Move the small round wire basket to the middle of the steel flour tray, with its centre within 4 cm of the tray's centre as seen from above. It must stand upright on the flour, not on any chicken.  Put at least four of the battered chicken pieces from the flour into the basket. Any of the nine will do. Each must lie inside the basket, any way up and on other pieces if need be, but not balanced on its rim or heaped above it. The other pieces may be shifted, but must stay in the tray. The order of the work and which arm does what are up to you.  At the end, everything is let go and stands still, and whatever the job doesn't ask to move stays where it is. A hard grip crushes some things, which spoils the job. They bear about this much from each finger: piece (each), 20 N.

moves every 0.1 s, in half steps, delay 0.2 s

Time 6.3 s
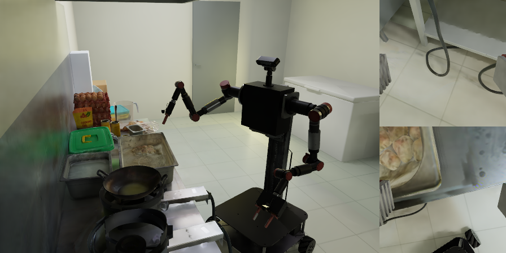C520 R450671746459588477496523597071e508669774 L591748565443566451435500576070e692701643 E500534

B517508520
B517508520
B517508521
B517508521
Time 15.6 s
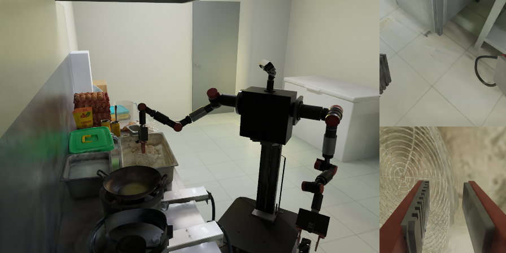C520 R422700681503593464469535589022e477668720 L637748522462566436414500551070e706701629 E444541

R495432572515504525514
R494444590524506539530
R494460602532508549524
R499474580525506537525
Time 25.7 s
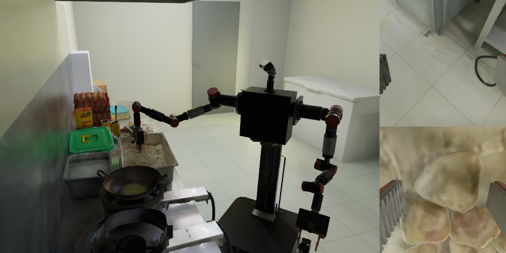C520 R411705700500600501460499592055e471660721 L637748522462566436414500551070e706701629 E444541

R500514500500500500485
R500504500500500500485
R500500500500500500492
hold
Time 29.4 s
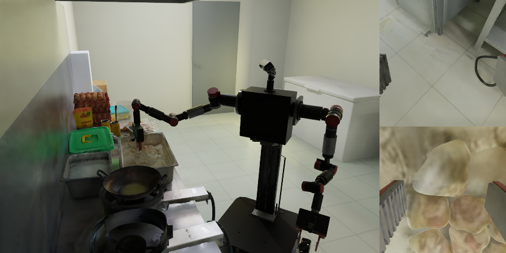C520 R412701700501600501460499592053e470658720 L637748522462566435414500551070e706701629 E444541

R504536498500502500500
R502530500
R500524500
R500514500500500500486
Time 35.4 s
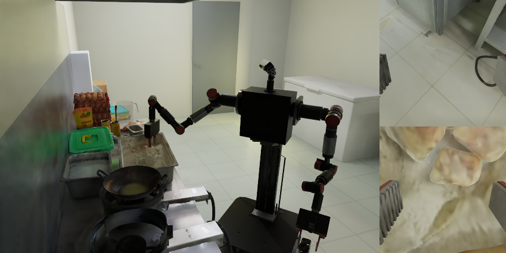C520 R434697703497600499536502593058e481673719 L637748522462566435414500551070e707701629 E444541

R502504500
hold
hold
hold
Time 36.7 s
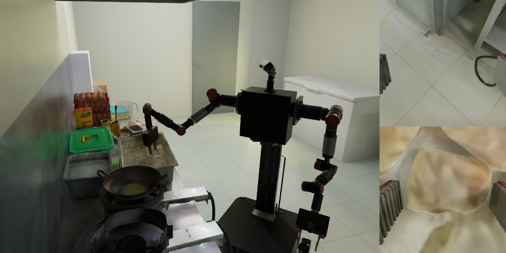C520 R435709705509599504536493593058e483674719 L637748522462566436414500551070e706701629 E444541

hold
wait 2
R500500500500500500495
R500500500500500500495
hold
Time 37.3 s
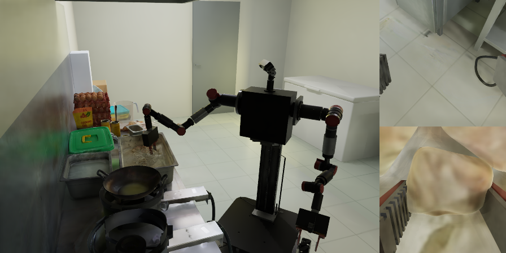C520 R435710705510599504536493593044e483674719 L637748522462566436414500551070e706701629 E444541

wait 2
R500500500500500500508
R500482500
R500464500
R498438498495500516500
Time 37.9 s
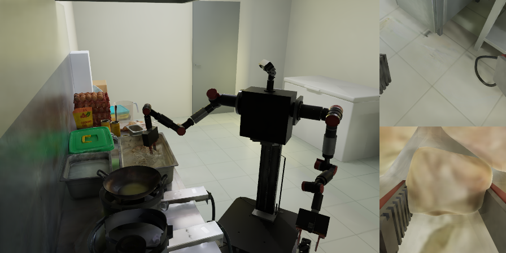C520 R435710705510599504536493593042e483674719 L637748522462566436414500551070e706701629 E444541

R496418500491500530500
R498434500491498526500
R498454500493500520500
R500478500498500510500
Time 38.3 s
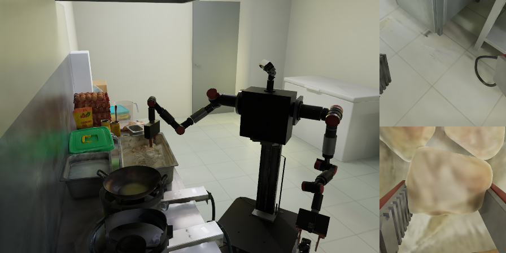C520 R435696704497600499537502593042e481673719 L637748522462566436414500551070e706701629 E444541

R502496500
hold
hold
hold
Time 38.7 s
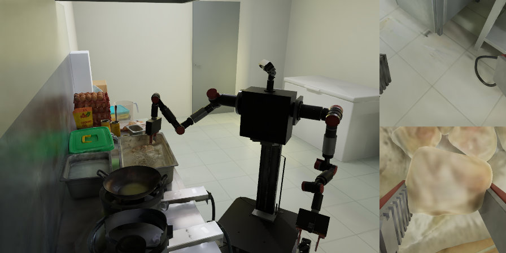C520 R434692704490599497536506593042e481673719 L637748522462566436414500551070e706701629 E444541

R501498482
R501494464
R505492430
R506492404
R506494390498500502500
R506498384498500504500
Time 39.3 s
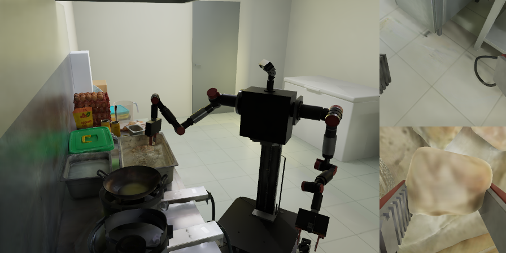C520 R435691697490600498537506593042e482672714 L636748522462566436414500551070e706701629 E444541

R506502382
R508504382498498504500
R505538424
R503572464
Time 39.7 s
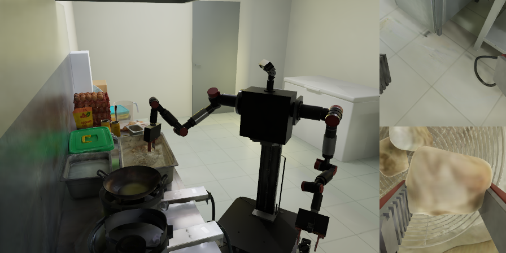C520 R436691669488599497537508593042e487668697 L636748522462566436414500551070e706701629 E444541

R502564488
R502544498
R502524500500500500514
R500510500500500500510
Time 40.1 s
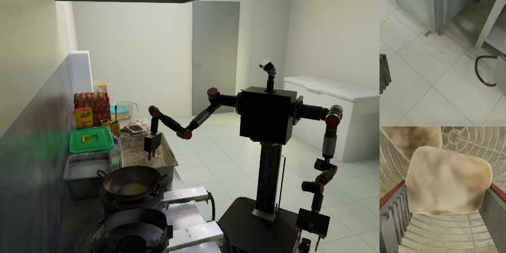C520 R437702660487599496535508593042e492672693 L637748522462566435414500551070e707701629 E444541

hold
hold
hold
hold
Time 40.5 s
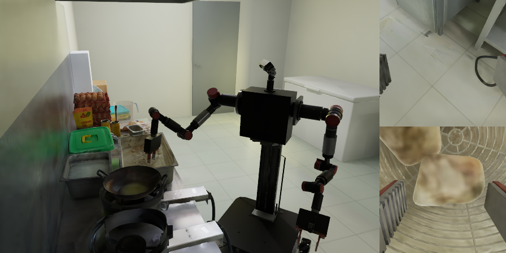C520 R437704660487599496536509593052e493673693 L637748522462566435414500551070e707701629 E444541

R500482502
R500464502
R489444522500506500500
R480432543500510498500
R469456573500520496500
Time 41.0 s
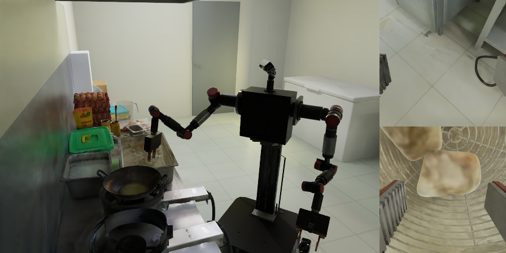C520 R437699661487599496537509593052e491671693 L637748522462566435414500551070e707701629 E444541

R460482598498530494500
R458494606498530494500
R456498604500528494500
R462522588502524490505
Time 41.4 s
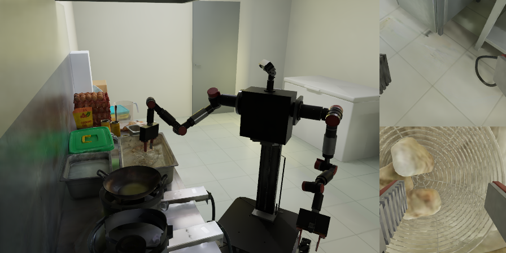C520 R430691677490599497551508586052e483666698 L637748522462566435414500550070e707701629 E444541

R471542571503520488505
R486544539502512490500
R498540512502502490500
R498520504
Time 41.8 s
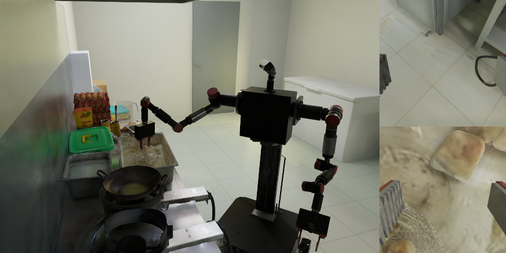C520 R423696694496600499565503576057e478665707 L637748522462566435414500550070e707701629 E444541

R500504502
hold
hold
hold
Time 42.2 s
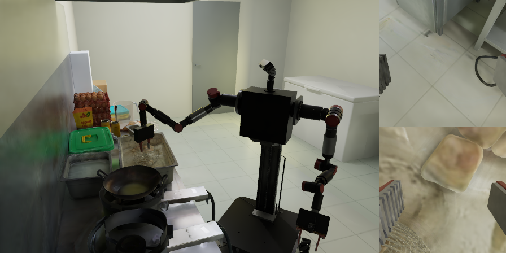C520 R423701696501600500566499575057e478666709 L637748522462566435414500551070e707701629 E444541

R496514504500510500500
R494526510500518500500
R496532508500512500500
R498534504
R500530502
R500526500
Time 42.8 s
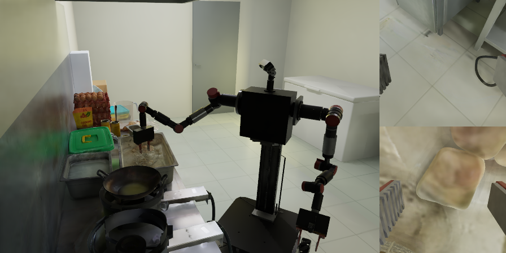C520 R421706698500600500572500569057e479667710 L637748522462566435414500551070e707701629 E444541

R500514500500500500481
R502506500500500500481
R500502500500500500490
hold
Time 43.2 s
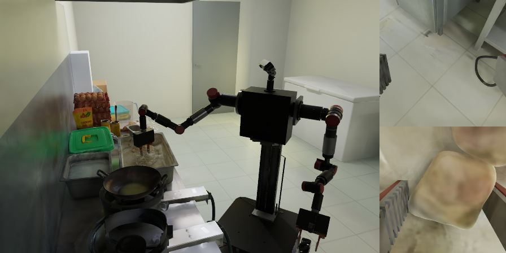C520 R422710698500600500572499569044e481669710 L637748522462566435414500551070e707701629 E444541

hold
hold
R500500500500500500495
R500500500500500500495
hold
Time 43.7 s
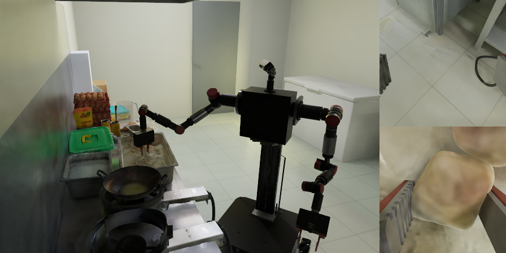C520 R422711698500600500572499569039e481670710 L637748522462566435414500551070e707701629 E444541

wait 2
R500500500500500500508
R500482500
R500464500
R500436498498500508500
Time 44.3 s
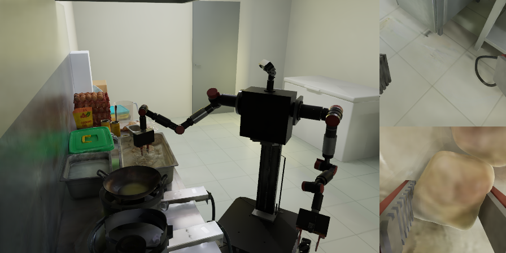C520 R422710698501600500572499569038e481669710 L637748522462566435414500551070e707701629 E444541

R498414500495500516500
R498432500495500514500
R500452500498500510500
R500476498
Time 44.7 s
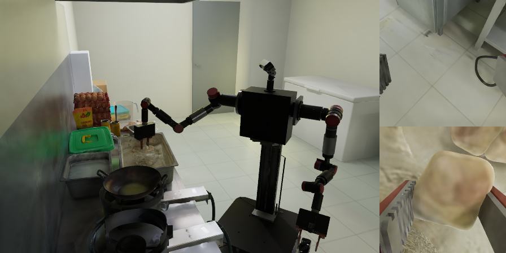C520 R421696697494600498572506569038e479667709 L637748522462566435414500551070e707701629 E444541

R500496500
R500500500
hold
R507496484
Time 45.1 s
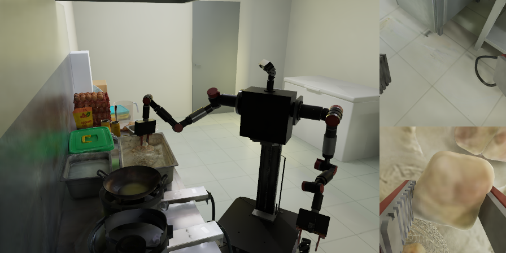C520 R421692697490599497572509569038e478665709 L637748522462566435414500551070e707701629 E444541

R513494469
R524494439500498500500
R533492415498494502500
R538498401498490504500
R540504395500488506500
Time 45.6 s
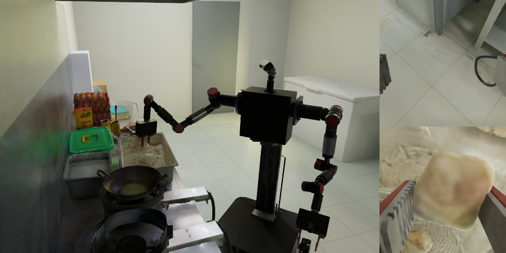C520 R424691691490599498572509569038e480665705 L637748522462566436414500551070e706701629 E444541

R527536429500490504500
R513566464
R507560486
R504544496
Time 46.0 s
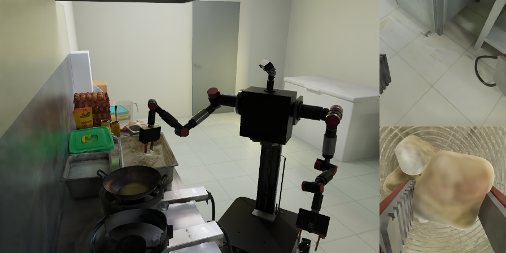C520 R432695670487599495565512575038e488668694 L637748522462566435414500551070e706701629 E444541

R502522500500500500514
R500508502500500500510e497504512
Re494502510
hold
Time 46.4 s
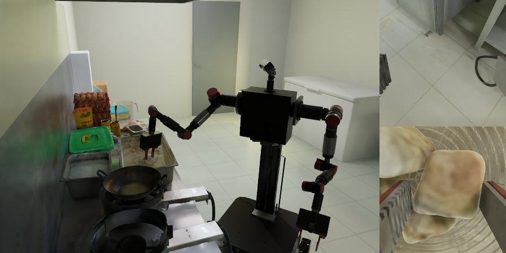C520 R433704669487599496565511575045e492673695 L637748522462566435414500550070e707701629 E444541

hold
hold
hold
R500480500
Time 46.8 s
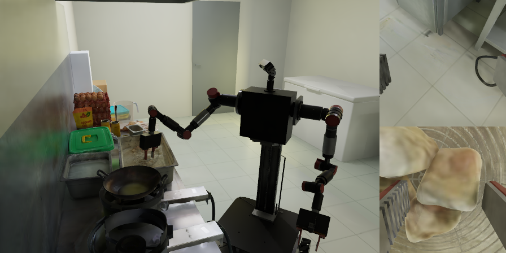C520 R432703669487599495565512575049e491673695 L637748522462566435414500550070e707701629 E444541

R500460498
R502426500
R504400504
R502416506505474512505
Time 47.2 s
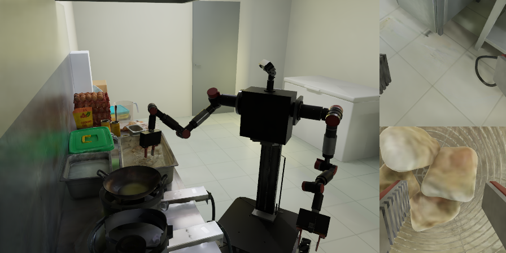C520 R433697669487599496565512575049e489670695 L637748522462566435414500550070e707701629 E444541

R502440508509450522505
R506458508511440526510
R506464508513432529508
R506470508513434529509
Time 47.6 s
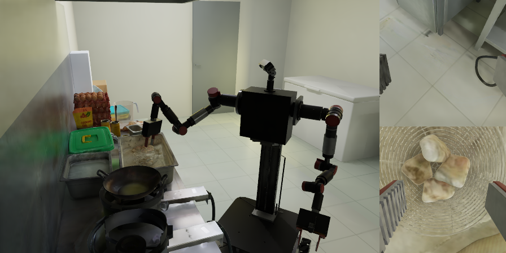C520 R433680670477597495542514590056e484665695 L637748522462566435414500550070e707701629 E444541

R506470508511440528507
R506478506507456520505
R504486504505470512500
R500494502502486506500
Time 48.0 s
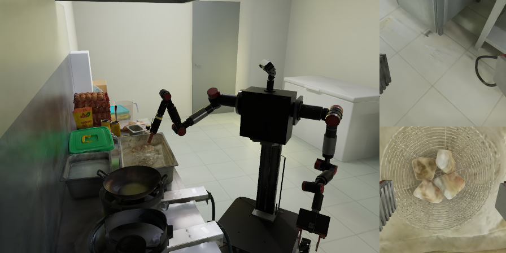C520 R435674671461591488493510599068e483668702 L637748522462566435414500550070e707701629 E444541

hold
hold
hold
hold
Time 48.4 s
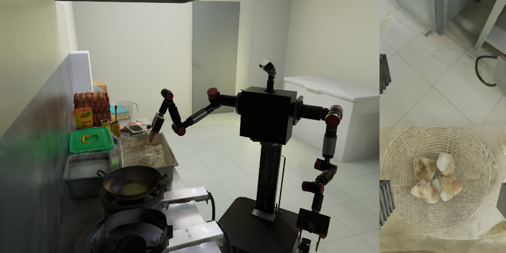C520 R435672672458590486483508598069e482669705 L637748522462566435414500550070e707701629 E444541

hold
hold
hold
hold
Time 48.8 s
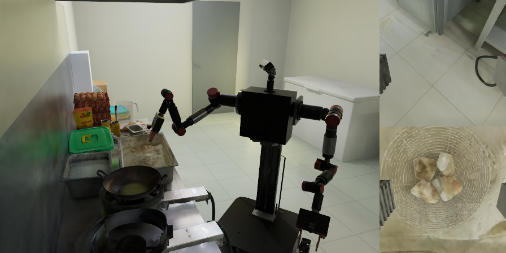C520 R435672672458590486483508598069e482669705 L637748522462566435414500550070e707701629 E444541

hold
hold
hold
hold
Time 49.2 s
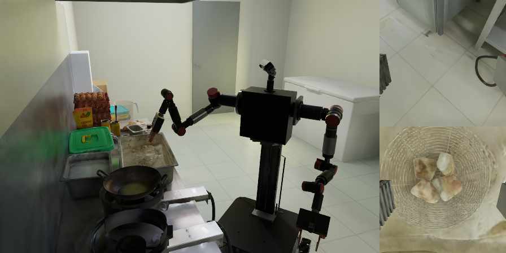C520 R435672672458590486483508598069e482669705 L637748522462566435414500550070e707701629 E444541

hold
hold
hold
hold
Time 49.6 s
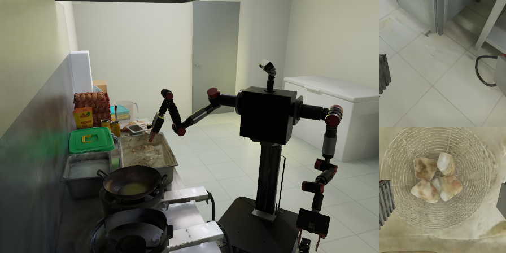C520 R435672672458590486483508598069e482669705 L637748522462566435414500550070e707701629 E444541

done
